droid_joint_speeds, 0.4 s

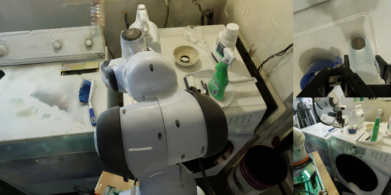R joints 22 -6 4 -135 -6 140 26, 480 229 211, 17 1 -99, -7 100 0, 47. Camera -123 -5 979, 57 19 -80, 31 -95 -1

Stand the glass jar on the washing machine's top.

[-0.01, 0.00, 0.00, -0.02, 0.01, 0.04, -0.01, 0.16]
